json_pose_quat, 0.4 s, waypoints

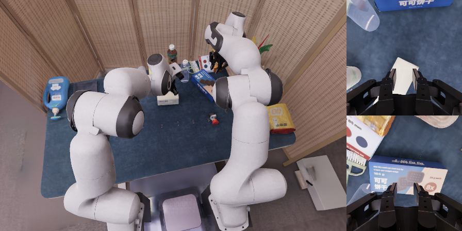R 688 -304 143, -15 22 -97, -81 -59 -1, 30. L 584 -49 110, 12 -25 -96, -90 -43 0, 30. Camera -83 4 1101, 46 -3 -89, -10 -99 -2
{"right": {"position": [0.688, -0.304, 0.143], "rotation": [0.063, -0.883, 0.451, 0.116], "gripper": 0.030}, "left": {"position": [0.584, -0.049, 0.110], "rotation": [0.074, 0.838, -0.528, 0.119], "gripper": 0.030}}

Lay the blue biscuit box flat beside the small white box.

{"right": {"position": [0.706, -0.332, 0.107], "rotation": [0.067, -0.862, 0.488, 0.121]}, "left": {"position": [0.610, -0.115, 0.102], "rotation": [0.077, 0.847, -0.509, 0.131]}}
